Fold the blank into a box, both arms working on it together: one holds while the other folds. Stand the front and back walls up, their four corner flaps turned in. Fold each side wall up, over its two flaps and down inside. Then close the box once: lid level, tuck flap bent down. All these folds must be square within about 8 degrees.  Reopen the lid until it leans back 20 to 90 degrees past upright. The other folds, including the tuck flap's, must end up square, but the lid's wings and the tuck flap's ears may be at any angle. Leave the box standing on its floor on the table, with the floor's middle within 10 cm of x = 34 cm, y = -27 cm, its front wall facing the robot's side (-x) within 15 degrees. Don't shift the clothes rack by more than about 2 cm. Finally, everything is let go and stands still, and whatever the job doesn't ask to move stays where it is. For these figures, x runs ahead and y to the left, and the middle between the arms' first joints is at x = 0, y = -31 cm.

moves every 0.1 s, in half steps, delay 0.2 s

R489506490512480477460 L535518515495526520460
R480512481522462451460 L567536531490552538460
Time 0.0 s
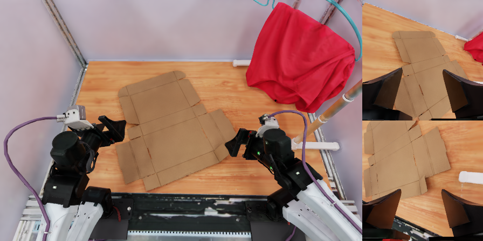C560 R547684333464554576590541514087 L439656340515522597592461495087

R467518472531444433460 L592558544481572551460
R466522469537438427481 L603562549481582555460
R471526477539440423486 L599550548488584555460
R472524479542440425495 L597536547494586551471
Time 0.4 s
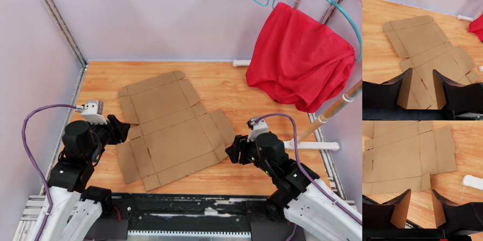C560 R541685329457554572590523536040 L447666344529538588594473480037

R468520484543440428500 L593536547497586550494
R467516486544438430500 L589544545494588548500
R463516488546438431500 L581558539492588547500
R460514491547436434500 L573568532487588547500
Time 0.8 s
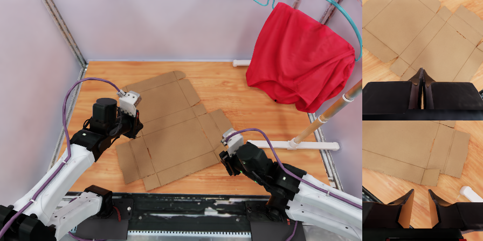C560 R535691322453560564573487567031 L461679351547561564584490447000

R456514494548436437500 L563582523485588548500
R454514497548434439500 L553592515480588548500
R453516501548432441500 L541600507479584546500
R451516504547430443500 L532602503477578542500
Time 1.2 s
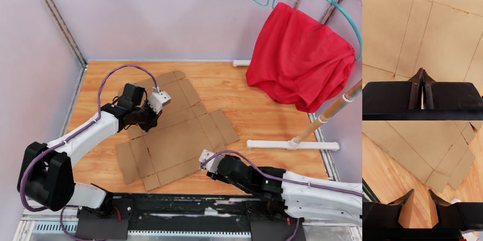C560 R529698318454568557536455582031 L472692358550579536558501418000

R462528510542434443500 L519570494483556529500
R470538514540438444500 L505534489489536517500
R478520516531458462500 L496500487496520507500
R485504512523474480500 L495484493499512502500
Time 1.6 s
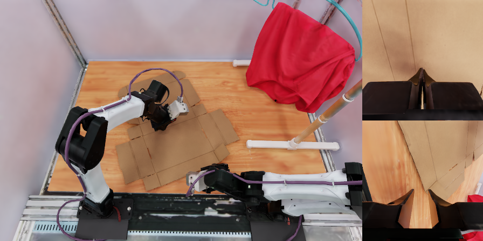C560 R524705316457573553490438578031 L478708360541590511528499404000

R486486511516486495500 L496484498500506500500
R488482510513494502500 L497486496
R494486508511496501500 L499488497
R495488506508498502500 L499490497
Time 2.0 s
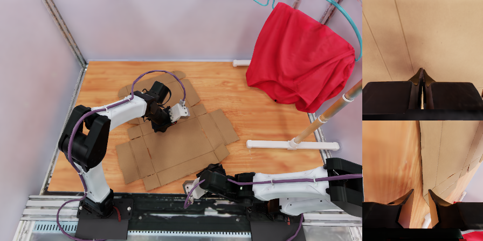C560 R523708317459575552472436571031 L478709359540591508522499402000

R497490505506498501500 L500490500
R498492504 L502492501
R499494502 L501492503
L503492504
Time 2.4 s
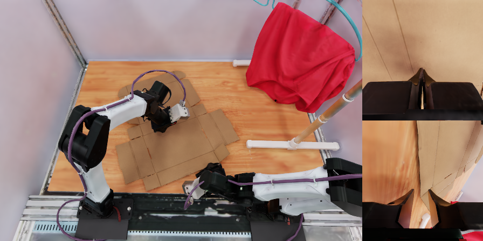C560 R522707318458574554470433568031 L477708358539592507521498402000

L501494503
L502496501
hold
hold
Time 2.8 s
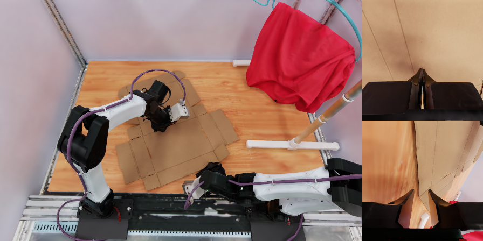C560 R522706318458573554471432568031 L478707358540592507521499402000

hold
hold
R494504504 L501510503
R488508505501498503500 L503520504503500499500
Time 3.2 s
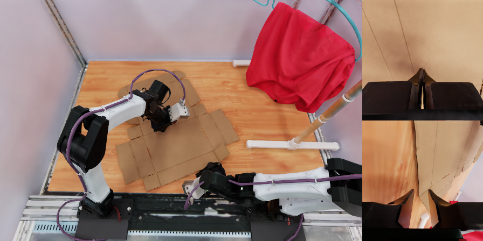C560 R522706318458573554471432568031 L478707358540591507521499402000

R487512509 L503528504
R488518510 L501534503
R494520508 L496540494
R496518507 L496542491
R496518507 L494544490494500504500
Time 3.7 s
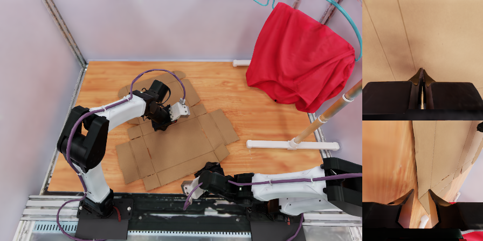C560 R520707318456571555471431566031 L479707360542590510521501402000

R499520506496498498500 L495546488494500504500
R500524504 L493550487491500504500
R503522504 L492550485491500504500
R501516503 L492548485491500504500
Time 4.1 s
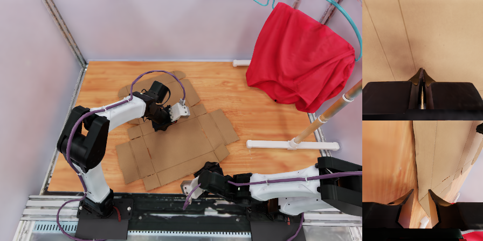C560 R520708319456571555471431566031 L479708360542590511521502402000

R499512502 L490544484491500504500
R499510502 L492542485491500504500
R500510500 L492540485491500504500
R502512501 L492540485490500506500
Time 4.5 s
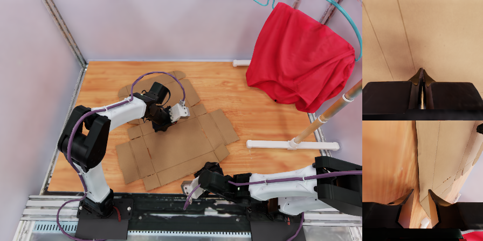C560 R520709319456571555470431566031 L479709360543590511521502402000

R502510501 L492536485490500506500
R502508501 L495524488494500504500
L496510494
R501504498 L496510494
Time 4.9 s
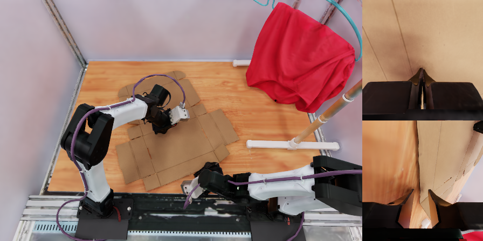C560 R520710320456572554470432567031 L478713359541591508521499402000

R504504497 L496510494
R504504497 L496510494
R504504497 L496508494
R504504497 L496510494
R504504497 L496510494
R504504497 L496510494
R503502499 L496510494
R503504499 L496510494
R503506499 L496510494
R503508499 L496510494
R503508499 L496508494
R504508497 L496510494
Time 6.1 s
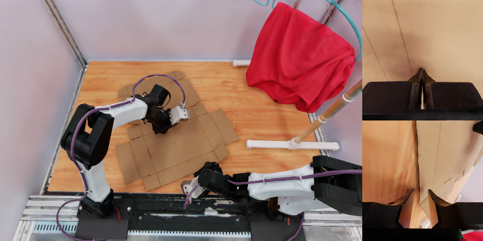C560 R520710320456572554470432566030 L478713359541591508521499402000

R505508498 L496510494
R505508498 L496510494
R505508498 L496510494
R506508496 L496510494
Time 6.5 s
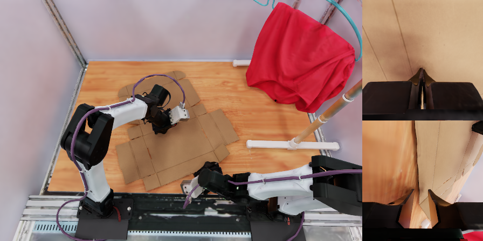C560 R519710320456571554470431566030 L478713359541591508521499402000

R506508496 L496510494
R506508496 L496510494
R506508496 L496510494
R506508496 L496510494
R506508496 L496510494
R508508497 L496510494
R507508499 L496510494
R503504504 L496510494
R498502508 L496510494
R495502515 L496508494
R492502521 L496510494
R494502521496500494500 L496510494
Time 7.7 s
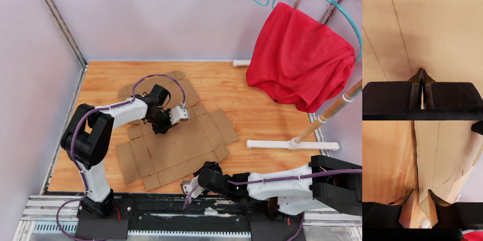C560 R519710321455571555471431566030 L478713359541591508521499402000

R495504518496500494500 L496510494
R498498513496498494500 L496510494
R498492508496498494500 L496510494
R496484509496498494500 L496510494
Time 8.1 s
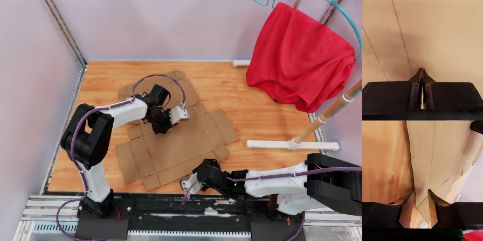C560 R518710323456571555471431566029 L478713359542591508521499402000

R494476513496498496500 L496510494
R488468523 L496510494
R482462531502500501500 L496510494
R482472522498496499486 L496510494
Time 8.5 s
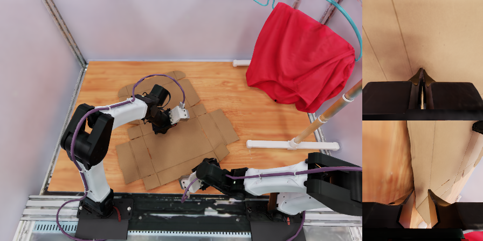C560 R518710324457573553469433568029 L478713359542591508521499402000

R480482512496492498486 L496510494
R473480513484488501484 L496510494
R467470521473486504494 L496510494
R467468526462486505500 L496510494
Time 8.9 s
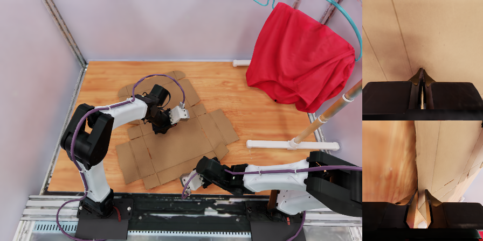C560 R520711325460578549466438571016 L478713359542591508521499402000

R467470526453484508500 L496510494
R466476523452482507500 L497510492
R467482521452482507506 L498510490
R468486520453484510500 L498510490
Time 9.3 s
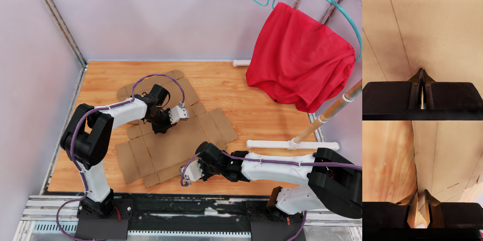C560 R519709327460587531464454581015 L478713360542590509521500402000

R470490520452486511500 L498510490
R470492519452486511500 L498510490
R471494517452488511500 L498508490
R475498519462490510500 L498510490
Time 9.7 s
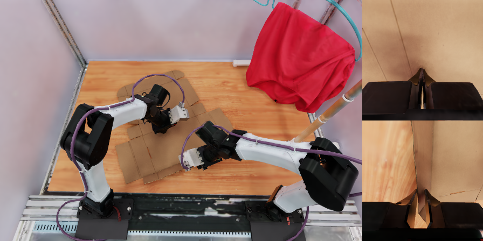C560 R518707329459591505462478590015 L478713360542590509521500402000

R482496509470492507500 L497510492
R485484504474492507500 L497510492
R484474505479492507500 L497508492
R483474507482494509500 L498508490
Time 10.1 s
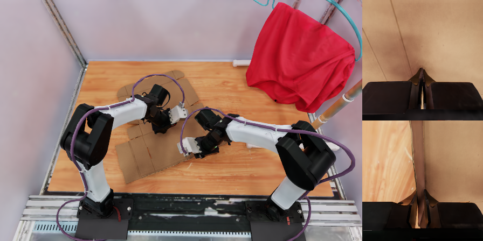C560 R516710333457590489462494592012 L478713360542590509521500402000

R487474504489494508500 L498508490
R487472503496494509500 L498510490
R485472504498494508500 L498510490
R485472504499496506500 L498508490
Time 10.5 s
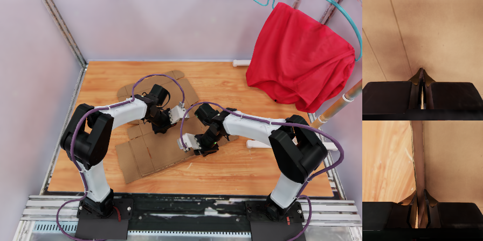C560 R516711333457588481462501592011 L478713360542590509521500402000

R486472506499496506500 L498510490
R487474504499496506500 L497510492
R491484504502498505514 L497508492
R496492504 L497508492
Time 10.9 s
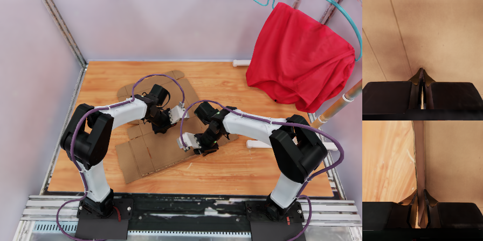C560 R515709333456587479461503592011 L478713360542590509521500402000

R497496505504500502496 L498510490
R499496506504500502487 L498510490
R499496506504500502489 L498510490
R499496506 L498508490
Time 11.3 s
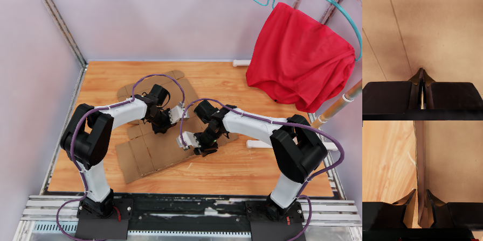C560 R514708333455587478460503592022 L478713360542590509521500402000

R498496504 L498508490
R498496504 L498510490
R498496504 L497510492
R498496504 L498510490
R498498504 L498508490
R498498504 L498510490
L497510492
L497510492
L497508492
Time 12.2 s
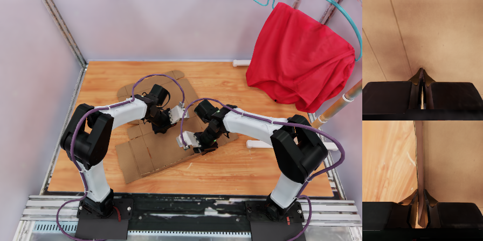C560 R514707333455587479460502591011 L478713360542590509521500402000

L498510490
L498508490
R501502498499500497489 L492512480493502505500
R503502499499500497489 L487514469487502509500
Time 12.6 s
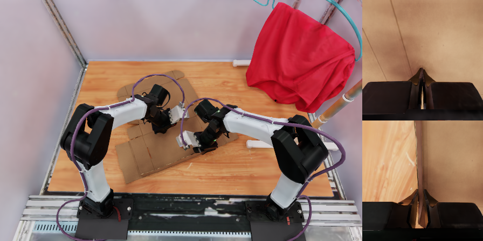C560 R514707334454586479460501591011 L478713360542590509521500402000

R503502499499500497494 L496462473487500503500
R504502497 L504408475487498498500
R502502496 L470384489478474487540
R504502497 L442364518474450471540
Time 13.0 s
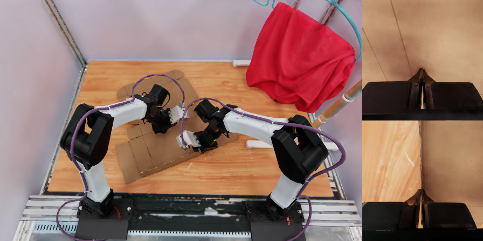C560 R514707334454586479460500592002 L477713358541591507521498402000

R504502497 L410364540471428459534
R504502497 L389378547467416454500
L391396544463416452500
L400408539463420450500
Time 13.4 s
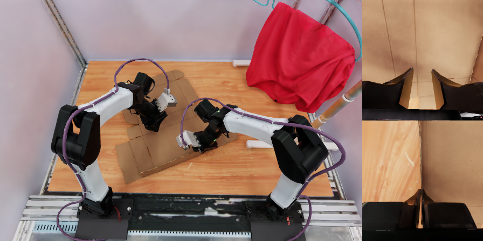C560 R514707334454586479460500592002 L469703360546588505538485409040

L401422546463420448500
L400440552462420447500
L395464557462418447500
L394474563462418447500
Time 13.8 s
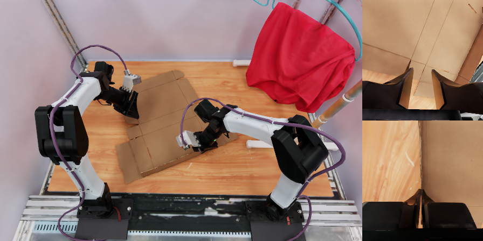C560 R514707334454586479460500592002 L448692369559579516568462438040

L395490575468416448500
L395502588472416450500
L427536569471420452500
L454564551470426453500
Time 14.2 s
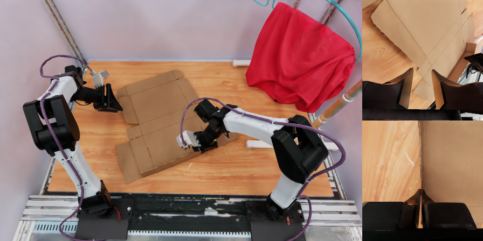C560 R514707334454587480460500592002 L426695379566568530574434487040

L484540532481450466500
L498512526491470478500
L497478532503486490500
L496464530511494496500
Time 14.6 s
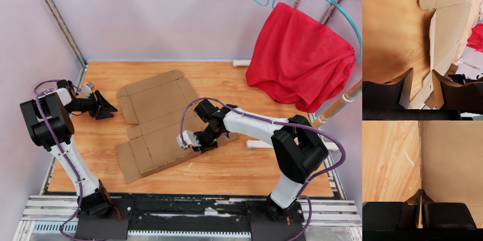C560 R514707334454587480460500592002 L419708382566563541559423524040

L498466521509496496500
L500466518508498497500
L499468515508500497500
L498472513509500500500
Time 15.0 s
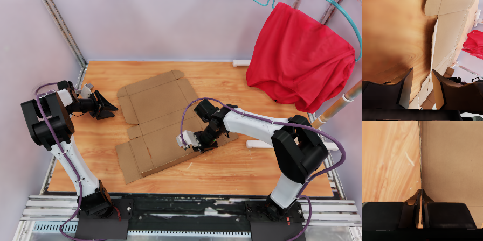C560 R514707334454587480460500592002 L419708384566561543556421527040

L496474512508500502500
L496482507
L497484505
L498486504
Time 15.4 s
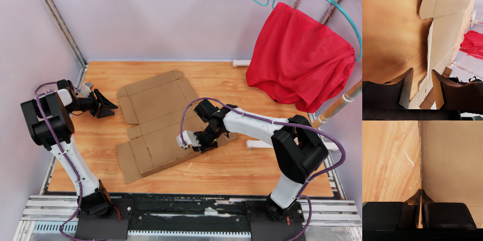C560 R514707334454587480460500592002 L419707385567560545554420526040

L499490502
hold
hold
L499506497
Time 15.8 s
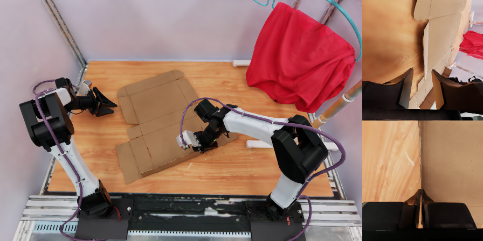C560 R514707334455587480460501592002 L419704386566559546555420524040

L501506498
L501506498
L499506497
L501506498
L501506498
L500506500
L500506500
L511520505
L523536512
L541538516
L553540515
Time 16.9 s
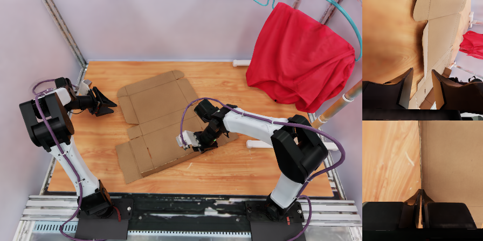C560 R514707334455587479460501592002 L418704387566559547555420523040

L560538510492498498500
L554532509491498500500
L536528505491496500500
L521514506495496502500
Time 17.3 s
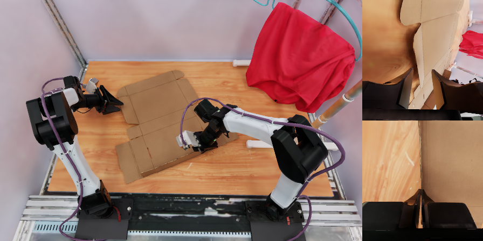C560 R514707334455587479460501592002 L426705390567558547555419521040

L512504508496494503500
L504512502496494504476
L501520498496496504476
L498526495496496504482
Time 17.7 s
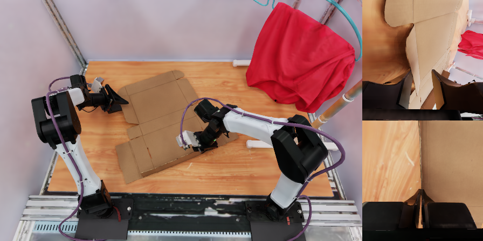C560 R514707334455587479460501592002 L431705391568557546554419521037

L497532492494496504500
L500534491494496504500
L500530491494496504500
L500530491494498504500
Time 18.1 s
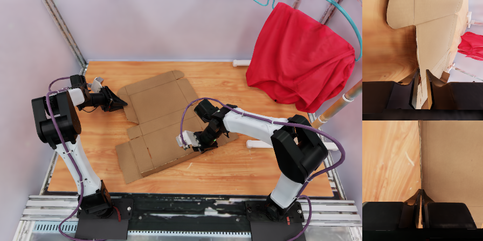C560 R514707334455587479460501592002 L430706392567557547554419522016

L500526491494498504484
L500526491494498504484
L502526492494498504490
L502522492495498502500
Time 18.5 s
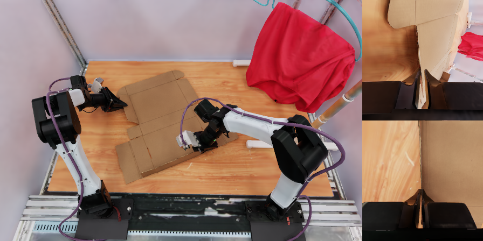C560 R514707334455587479460501592002 L430706392567557548554419522010

L501518494
L501516494
L501516494
L501514494
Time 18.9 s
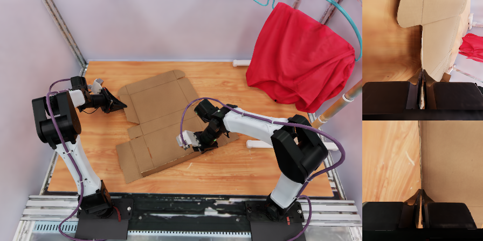C560 R514707334455587479461501592002 L430708392566558548554419523002

L501512494
L501512494
L501512494
L501510494
L501508494
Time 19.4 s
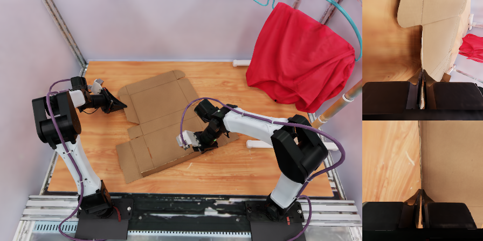C560 R514707334455587479460501592002 L430708392565558548554419523002

L501508494
L501508494
L501508494
L501508494
L501508494
L501506494
L501506494
L503506495
L503506495
L503506495
L503504495
L502504496
L502504496
L502504496
L502504496
L502504496
L502504496
L502504496
L502502496
L502504496
R499486502 L502494496
R500472504 L502484496
R492472503502506501499 L505472507505506503499
R483472503502512501499 L510460516511512505499
R472474502501518503499 L514442530521518508499
R463474502503526504499 L519428543530522511499
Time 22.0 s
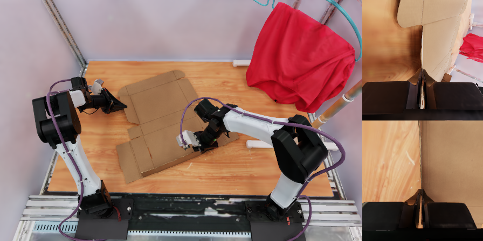C560 R514707334455587479460502592002 L430708391565559548555420523002

R453474503504532504499 L523412556544528511499
R445474511508536506499 L526396564554532509499
R437474518512538508499 L528382570563534507499
R433474522515540510499 L528372570569536506499
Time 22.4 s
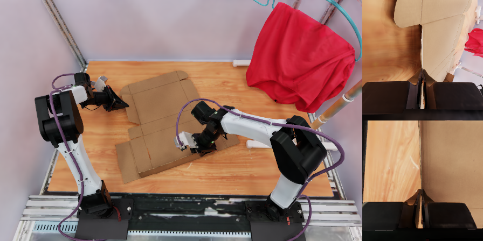C560 R513707330457588478466507594002 L433707392566562543561423517002

R430474523515542510499 L530366560571536502499
R429474525515542510499 L534358553574538499499
R433474527514542512499 L536350540579538495499
R443474534513534513499 L529358535569530492499
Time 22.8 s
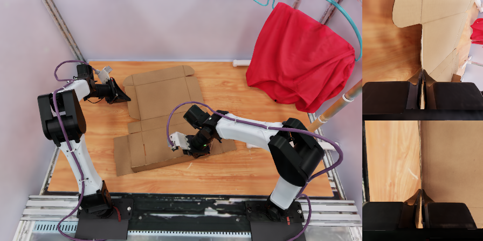C560 R507707329457589484478506597002 L435701398567559544568426496002

R440474539515534514499 L529348530575530493499
R450476542515528514499 L525356526564524492499
R448476537514528512499 L524350510570526490499
R445474537514530512499 L523344498574526490499
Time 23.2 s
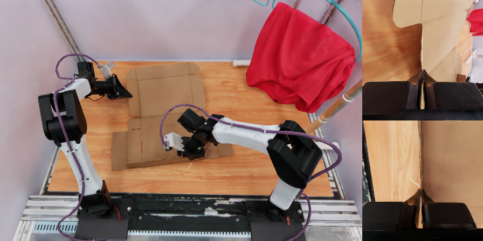C560 R503707327456589489487505599002 L438697400571553546567430477002

R451474536512526511499 L522354496566524489499
R454476542514524512499 L517350479572520489499
R458482544515522514499 L514352462576518487499
R461484543515520514499 L513358444581516487499
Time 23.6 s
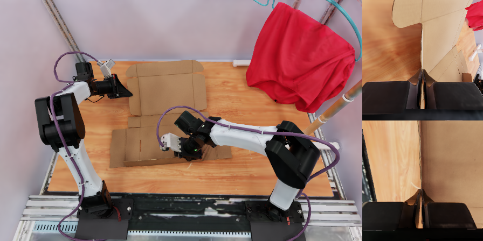C560 R501707326456589491491505599002 L439693398573547550567436463002

R461484543515520514499 L516360459566518484499
R462488544515520514499 L518370460558520482499
R462490544515520514499 L519380462551522483499
R462492544515520514499 L517388457549520482499
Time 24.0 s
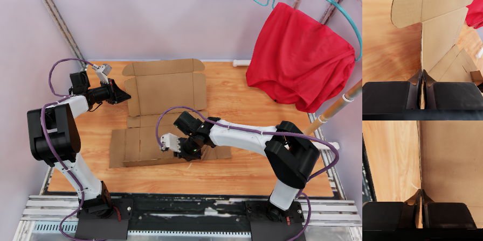C560 R500707326456589492492505600002 L439688392572536560569451447002

R463494542515520514499 L518388455545520482499
R462494544515520514499 L519396458538520483499
R463496542515520514499 L517402462531520482499
R463496542515520514499 L517408462527520482499
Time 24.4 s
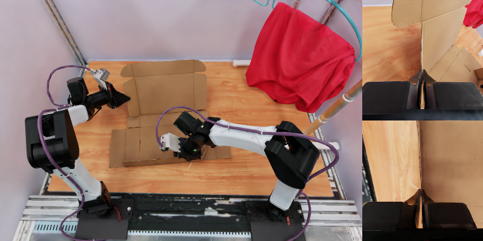C560 R500707326456589492492505600002 L440685388573526564568460439002

R463498542515520514499 L517410462524520483499
R463498542515520514499 L516414459522518482499
R463500542515518514499 L516416459520518483499
R463500542515518514499 L515418461516520481499
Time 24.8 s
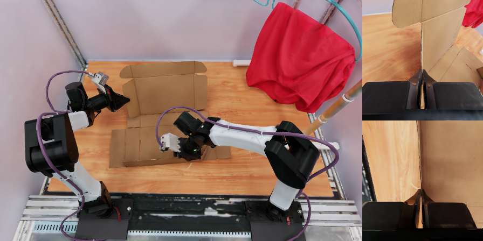C560 R500707326456589492492505600002 L440684386573522565568465435002

R463500542515518514499 L516420468512520481499
R463498542515518514499 L514422471509520482499
R463500542515518514499 L516424472506520483499
R463498542515518514499 L515424474506518483499
